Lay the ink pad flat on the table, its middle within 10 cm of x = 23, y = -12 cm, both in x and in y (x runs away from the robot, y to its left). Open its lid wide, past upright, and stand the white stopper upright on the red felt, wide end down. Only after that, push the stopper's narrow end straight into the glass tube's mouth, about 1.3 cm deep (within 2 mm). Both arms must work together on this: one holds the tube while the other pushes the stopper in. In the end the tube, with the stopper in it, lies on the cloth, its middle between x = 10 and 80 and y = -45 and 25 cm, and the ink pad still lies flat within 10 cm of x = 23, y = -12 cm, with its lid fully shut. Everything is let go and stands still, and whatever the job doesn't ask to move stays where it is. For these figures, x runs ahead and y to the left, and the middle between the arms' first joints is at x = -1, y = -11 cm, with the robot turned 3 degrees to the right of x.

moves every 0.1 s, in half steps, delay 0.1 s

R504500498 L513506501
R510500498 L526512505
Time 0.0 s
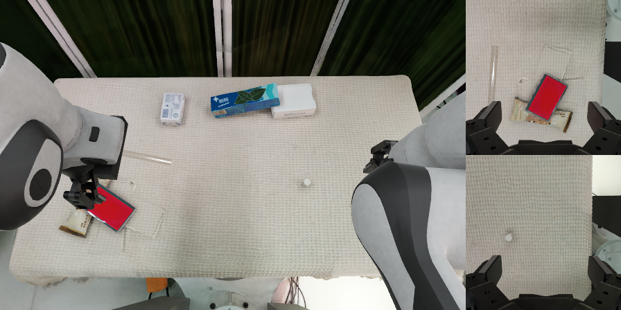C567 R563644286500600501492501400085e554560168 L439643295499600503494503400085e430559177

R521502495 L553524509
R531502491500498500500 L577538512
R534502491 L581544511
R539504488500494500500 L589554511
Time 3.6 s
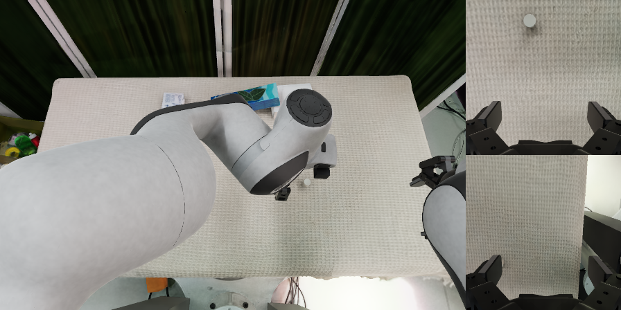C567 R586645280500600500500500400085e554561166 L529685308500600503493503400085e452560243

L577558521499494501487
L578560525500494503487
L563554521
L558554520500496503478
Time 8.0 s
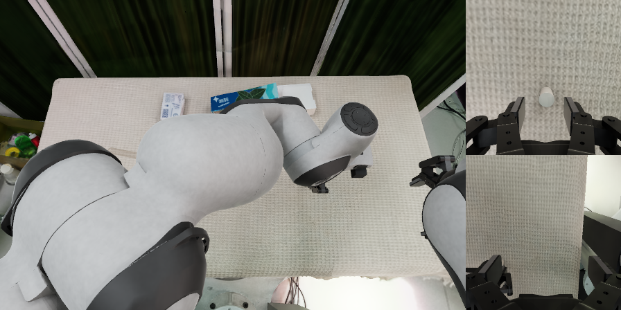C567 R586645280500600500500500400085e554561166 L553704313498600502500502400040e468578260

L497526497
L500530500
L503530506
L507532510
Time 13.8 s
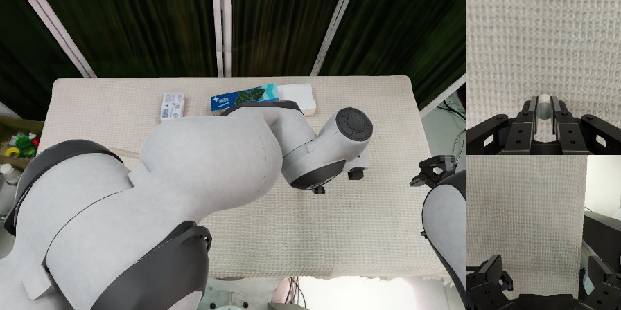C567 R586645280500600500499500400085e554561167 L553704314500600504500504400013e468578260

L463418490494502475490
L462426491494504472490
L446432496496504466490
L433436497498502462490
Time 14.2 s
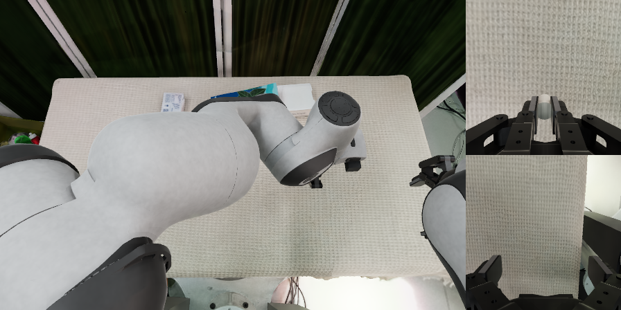C567 R586645280500600500499500400085e554561167 L549692314510599502501502400013e460569255

L436448497499502463490
R493504502499502501500 L422460500502502466490
R484506502 L414468503502502469490
R479508502 L411474506502502469490
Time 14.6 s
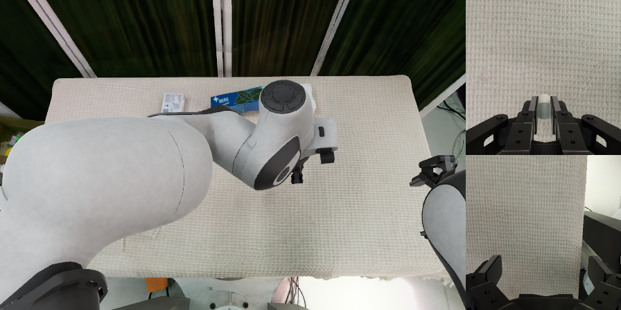C567 R585645280500600500499500400085e554561167 L539685314527596500501500400013e450562249

R459514502499504504500 L405478512504500470490
R444520504499506504500 L404480516505500472490
R431528503497506506500 L404480516506500473490
R443526501497504503500 L430482513507500479490
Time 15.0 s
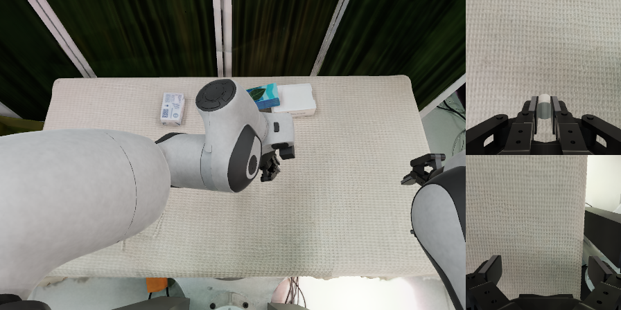C567 R580646281499600499497499400085e555561167 L524683314540591499501499400013e443558243

R436530503497506503500 L431482511507500479490
R428534506499506504500 L432478510505502477490
R415538508499508507500 L424476513504502473490
R431534509499506504500 L438478513504502479490
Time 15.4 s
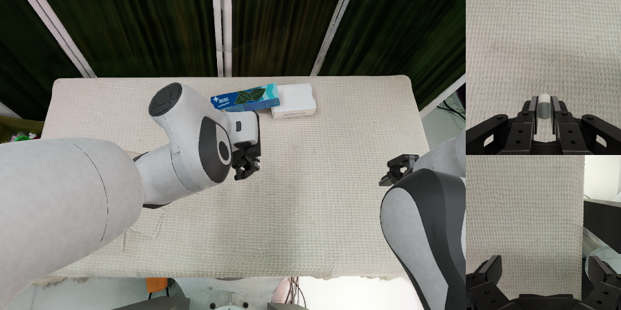C567 R570648281497600497494497400085e555560167 L512682316550587501501500400013e440556237

R431536509500506503500 L432476516505502477490
R428536512502508504500 L430476516505502474490
R417540512500510506500 L423474517505502472490
R434534509500508506500 L435478518505500477490
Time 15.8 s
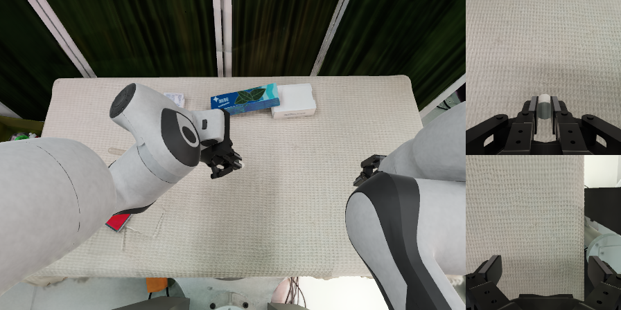C567 R559652282495600496491495401085e556559169 L501681316558582500501499400013e439554234

R432536510499508504500 L431476520507500476490
R428536512500508506500 L431476520506500473490
R418540513500508506500 L424474522506500470490
R434536511500506503500 L438476521506498473490
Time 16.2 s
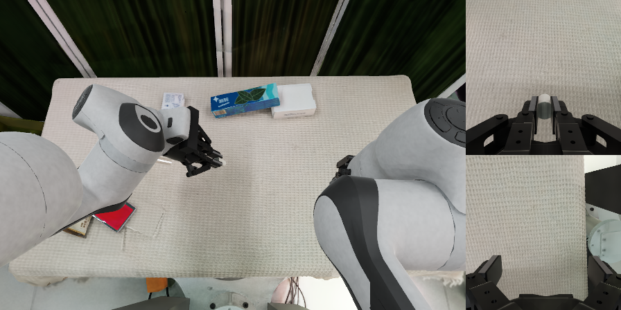C567 R546656283492600495487494401085e556558173 L487679317566575499500498400013e436554233

R432536510500508503500 L434476523506498473490
R427538510499508504500 L433476524508498472490
R417538512500510506500 L426476526508498469490
R434532511500508506500 L441482527508498474490
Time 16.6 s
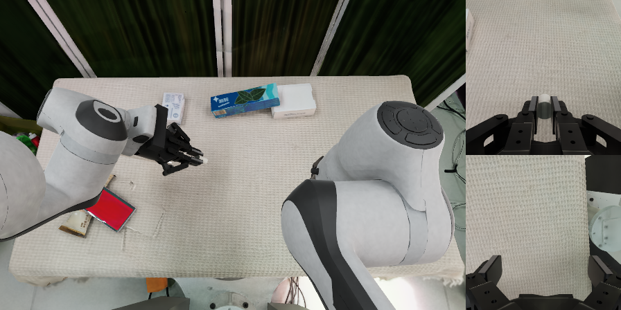C567 R536659284491599494484492402085e556556176 L477677318573569499501498400013e433554233

R431532514499508504500 L437484528508500474490
R428532517500508506500 L434488531506502473490
R417534520500510506500 L424488533506504470490
R433528518499508504500 L436492535508504474490
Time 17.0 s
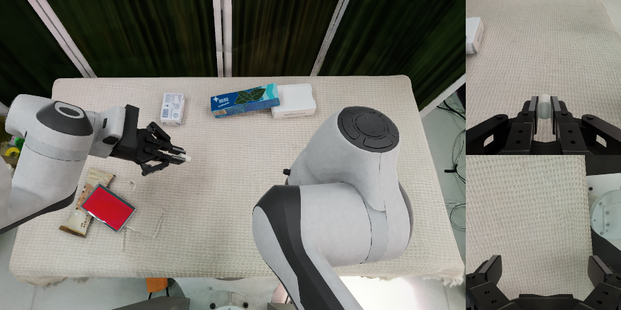C567 R525663284489599493480491402085e556555181 L467675318579561501503498400013e429554234

R430528519499508504500 L432494540506502473490
R425528520497508506500 L429496540506504473490
R414532523499510507500 L422494539508504472490
R431528520500506506500 L436496538507504476490
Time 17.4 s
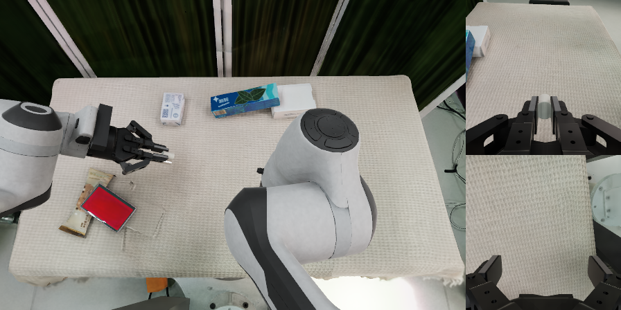C567 R514667285487599492477489403085e554553188 L457673319585553501503498400013e422556238

R428530520499508504500 L430496538507504476490
R423530520497508506500 L429496537508504474490
R413532522499510507500 L420494537509504473490
R430526521500508506500 L433498535509502479490
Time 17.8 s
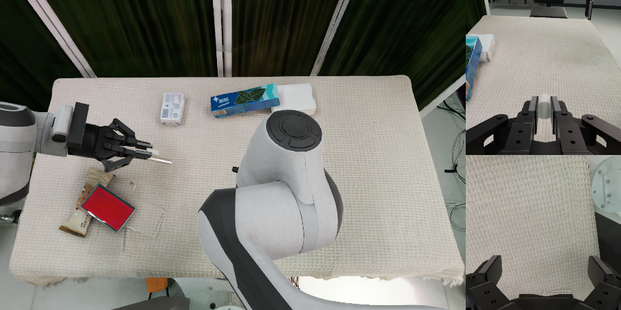C567 R503670286485599491474488404085e552552195 L447672321589545501503497400013e415559242

R428530520500508506500 L429500534508502477490
R424530522499510507500 L427500533508502477490
R414532523499510507500 L422498533509504476490
R430526521499508507500 L434500531509504479490
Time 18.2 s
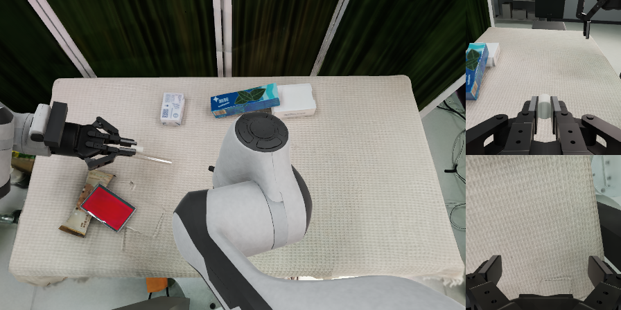C567 R492674287483598491471486405085e550552203 L438670322593537502503497400013e408562245

R427528521499508507500 L430502533509502479490
R423530523499510507500 L429502531509502479490
R413532525499510507500 L423502531509502479490
R430526521500508506500 L434504528509502481490
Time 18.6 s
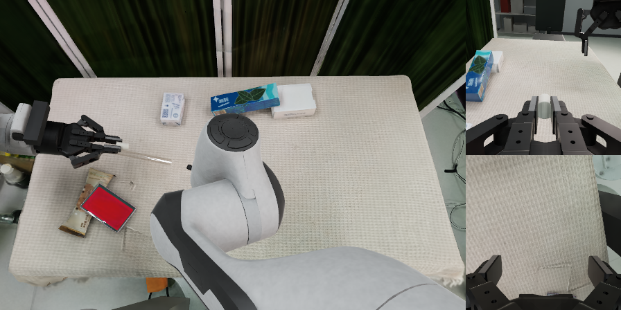C567 R479677288480598490467484407085e546552212 L429669324596528502503496400013e401567248

R426528523499508507500 L431504528509502481490
R424530524500510506500 L431504528511502480490
R414532526500510506500 L427502527511502480490
R433528524502508504500 L437506525511502483490
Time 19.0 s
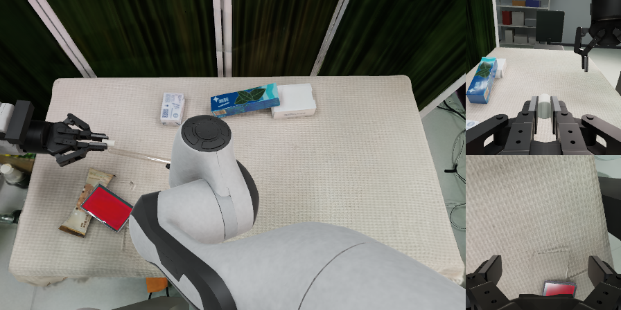C567 R468681289477597489463481409085e543554221 L421668325598521502503496400013e395571250

R430530524502506504500 L435508524510502484490
R428532528502506504500 L438508524510502484490
R420534532502508504500 L434506523509502481490
R436528530503506503500 L444506524510502484490
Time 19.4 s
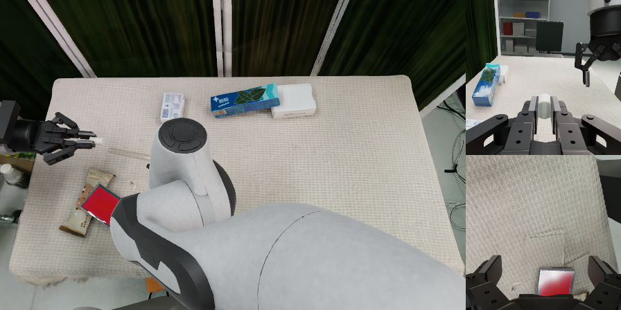C567 R458684289475596488461479411085e539557228 L415667326599516502502497400013e390575251

R430530530503506503500 L444508521508502486490
R426530531503506503500 L445508522508502486490
R416532533503506503500 L444506521508500486490
R434526531503504503500 L451508519505500489490
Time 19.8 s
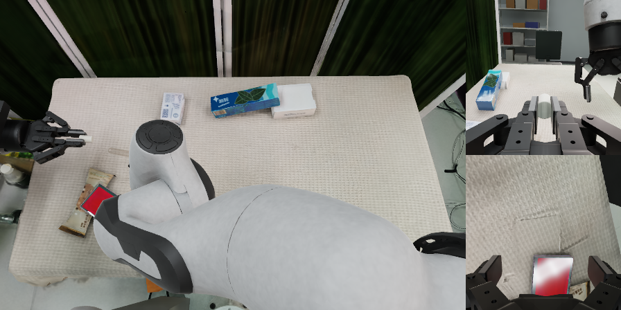C567 R445688290473595488457476413085e534561236 L409667327600509502502498400013e386580253

R430530533503506503500 L454508519505500489490
R429534537503506503500 L457508517504500490490
R422536539504508504500 L458508518505500491490
R439530535506506503500 L462510516504500493490
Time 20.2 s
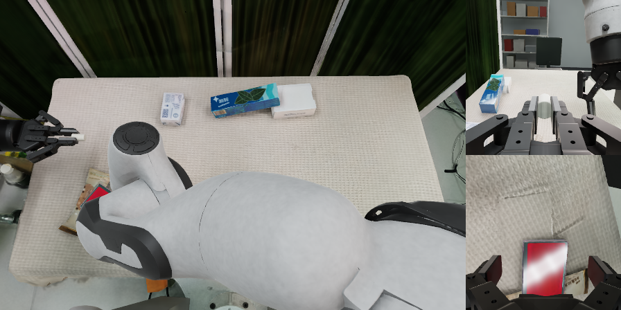C567 R436691290471595487455474414085e530565242 L405666327600506502502498400013e383582254

R439538535506506503500 L466510515504500493490
R443542537506504503500 L469508515504500493490
R443542537506504503500 L471508513506500494490
R457534536507502501500 L472510515506500494490
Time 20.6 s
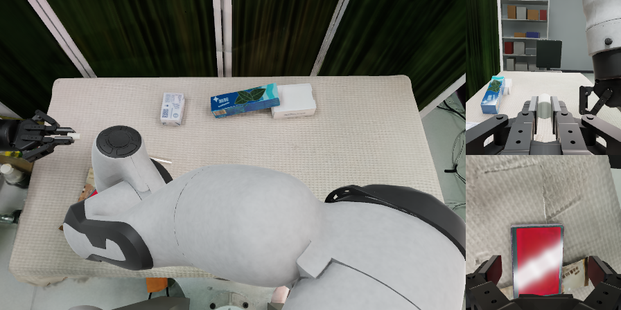C567 R425696291469594486453472416085e523572247 L403666328600504502502498400013e381584254

R465534536507502501500 L473510513506500494490
R474532536508500500500 L473510513506500494490
R478528534508500500500 L473510513506500494490
R482526533508500500500 L473510513504500496490
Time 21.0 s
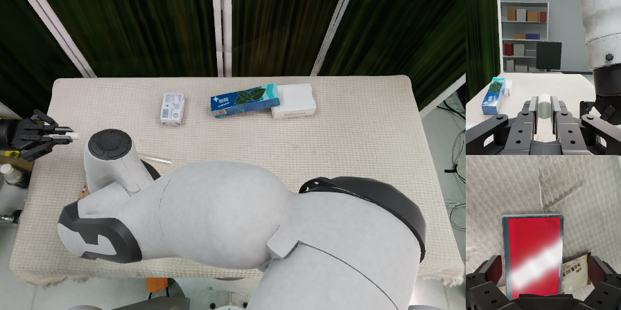C567 R420701292468594486453472417085e519576250 L402666328600503502502498400013e381585254

R484522531508500500500 L475510512504500496490
R488518530508500500500 L475510512504500496490
R489516531508500500500 L476510510504500496490
R489516531510500501500 L476510510504500496490
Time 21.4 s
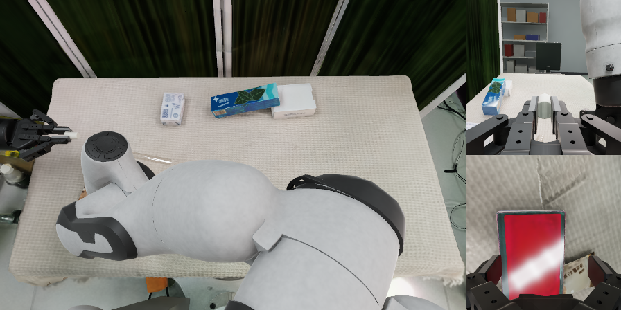C567 R417704292469594485453471417085e517579251 L401666328600503502502498400013e380586254

R491516533510500501500 L476510510504500496490
R492514531510500501500 L483508509
R496510530508500500500 L490504507
R499506530508500500500 L496500504
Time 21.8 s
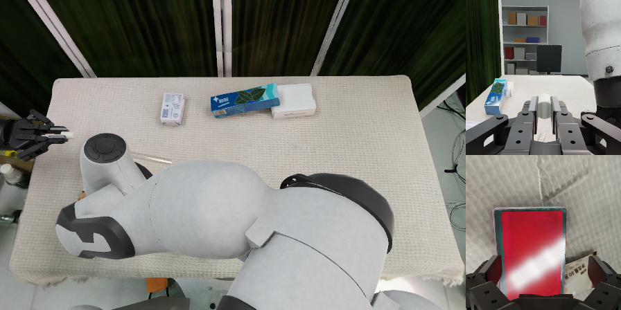C567 R416706292468594486453471417085e516581252 L398668329600500502502499400013e378589255

R502502530508500500500 L500496503
R502500530508500500500 L501496501
R503500528508500500500 L503496500
R502500524508500500500 L504498501
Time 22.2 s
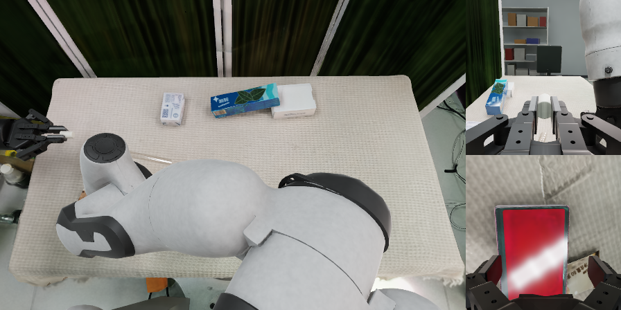C567 R416706294468594487452473416085e515581253 L398667330600500502502499400013e378590255

R502502516 L506498500
R500502506 L503498500
hold
hold
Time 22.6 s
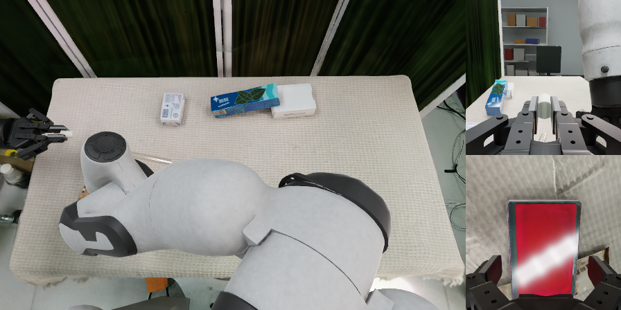C567 R416707296468594490453475416085e515581253 L398667330600500501501499400013e378590255

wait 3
R499508504
R494518506
R489528506
R487534505
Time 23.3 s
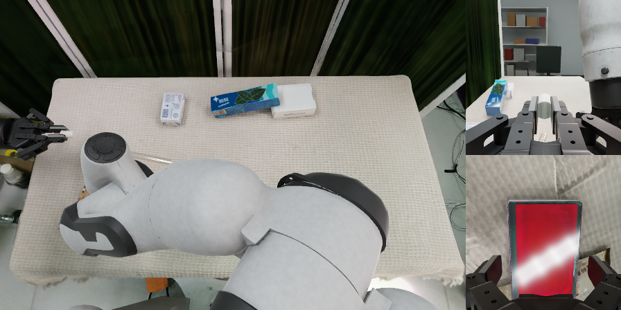C567 R416708296468594490453475416085e515582253 L398667330600500501501500400013e378590255

R487530502
R487522499
R487516496
R487508493504502498500
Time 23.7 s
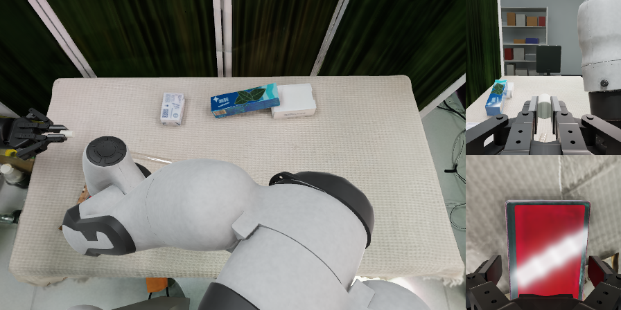C567 R415712296468594490453475416085e513585254 L398667330600500501501500400013e378590255

R488506492507502496500
R491508492514504491500
R496510493520506488500
R498508496521506487500
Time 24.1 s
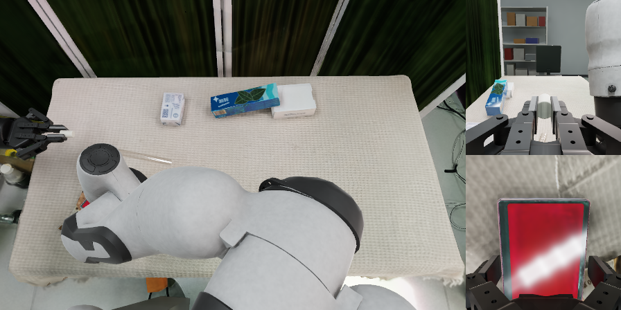C567 R413714295471595494451480415085e510586252 L398667330600501501501500400013e378590255

R503506497518506487500
R507498498511504491500
R507494501507502496500
R510490504
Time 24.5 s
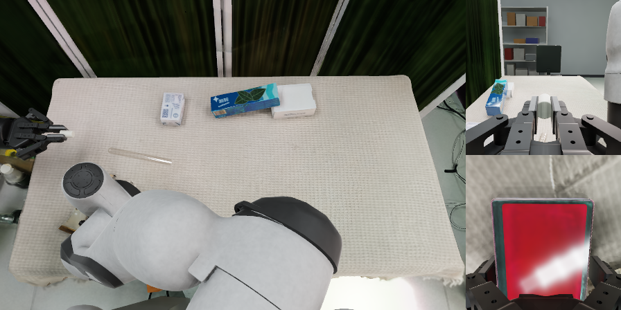C567 R412717294477597504448491415085e504586246 L398667330600501501501500400013e378590255

R510488504
R510488504
R510490501
R508488500
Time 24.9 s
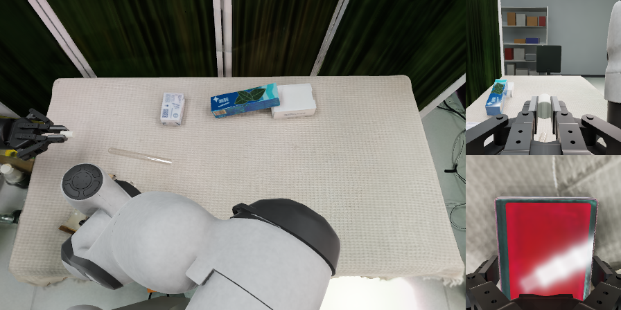C567 R412716295477597505448491415085e504586246 L398667330600501501501500400013e378590255

R508490497
R507492496
R508496494
R510498493
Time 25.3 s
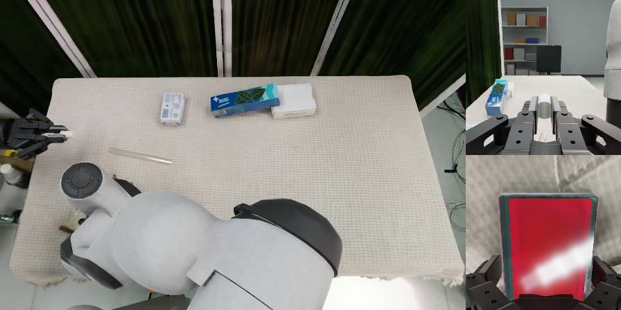C567 R412715295476597505448492415085e504586246 L398667330600501501501500400013e378590255

R508500494
R507500496
R504500498
hold
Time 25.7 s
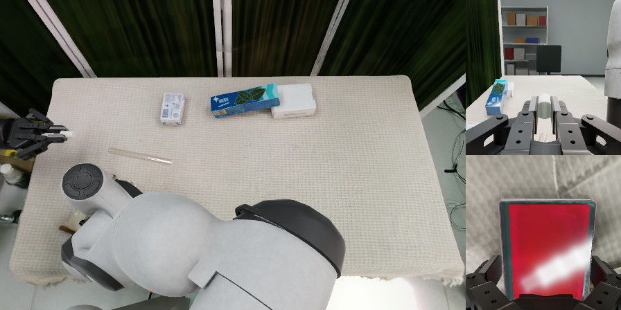C567 R413715295477597505448492415085e504585245 L398667330600501501501500400013e378590255

hold
R499500501499500499486
R499500501499500499486
R499500501500500500487
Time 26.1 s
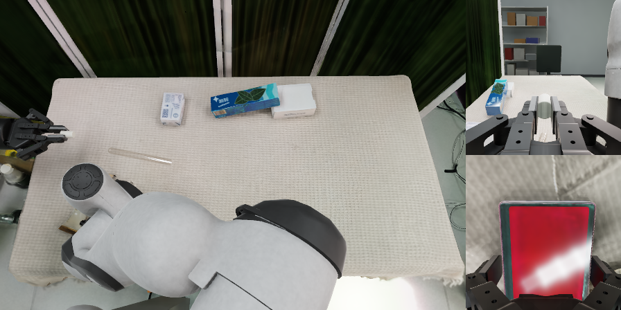C567 R414715294477597504448492415078e504585245 L398667330600501501501500400013e378590255

R497502503500500500493
R497502503500500500493
R497502503500500500493
R496502502
R496500502
R496500502
R496500502
R496492502
R496484502
R508468497500496500490
R522456491500494497490
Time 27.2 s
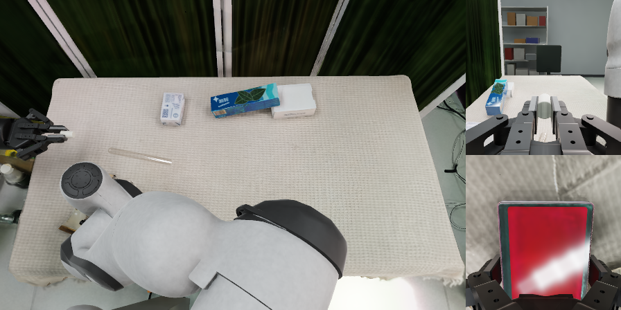C567 R413714295478597504447492415078e505584245 L398667330600501501501500400013e378590255

R551452482500486494490
R579454470500478492490
R584464467501476493490
R597474460500472492490
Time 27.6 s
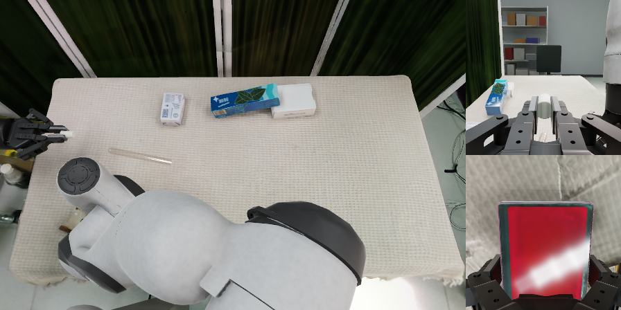C567 R418709294480598504451493413078e508580243 L398667330600501501501500400013e378590255

R601482455501468490490
R605486451501466490490
R581488459501472493490
R582488457501474493490
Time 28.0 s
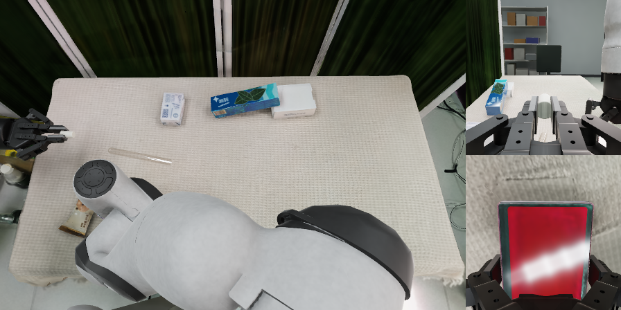C567 R431708290485599502461496408078e514574241 L398667330600501501501500400013e378590255

R587488458501472493490
R595490455500468492490
R578490464500474494490
R581490464500474494490
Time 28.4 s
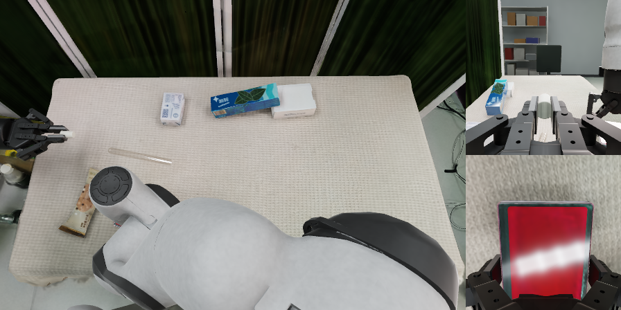C567 R443708286490600500472498404078e519569239 L398667330600501501502500400013e378590255

R585490463501472493490
R595492458501470493490
R577492463500474494490
R580494463501476496490
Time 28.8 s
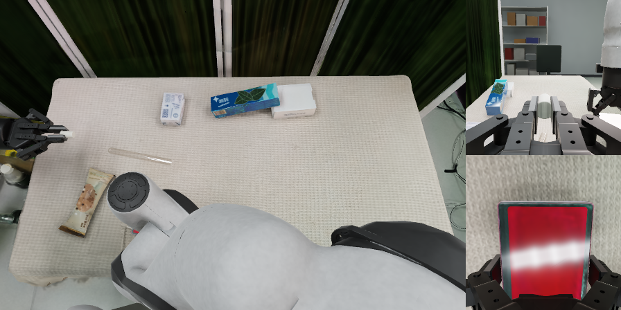C567 R453708282494600499480498402078e523565236 L398667330600501501502500400013e378590255

R583496463501474496490
R591498460503472494490
R571496469503478497490
R571502469503482500490
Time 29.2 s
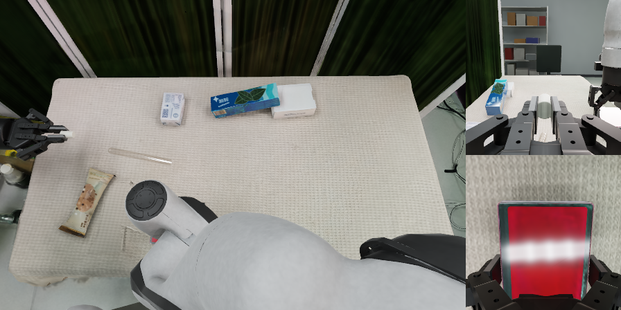C567 R464709278499600498490498401078e527562234 L398667330600501501502500400013e378590255

R574510469503484503490
R579516470503484503490
R566512474503486503490
R559514479503488503490
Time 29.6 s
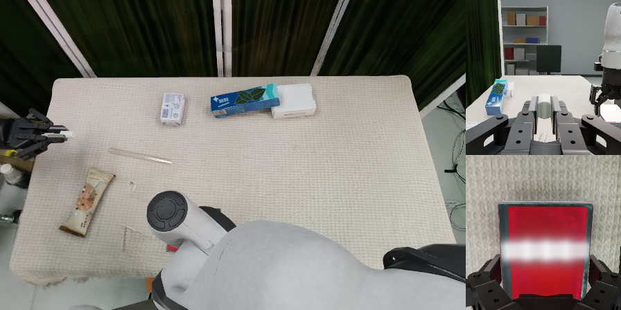C567 R474711274501600498494498400078e530561232 L398667330600501501502500400013e378590255

R548512485504490504490
R542512488504492504490
R538512489504492504490
R531510491503492503490
